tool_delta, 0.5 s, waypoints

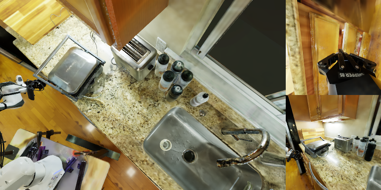R -759 1149 407, 65 60 46, -39 79 -48, 0. Camera 1001, 0 97 25, 100 0 0

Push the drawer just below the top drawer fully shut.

R488570549492497502501
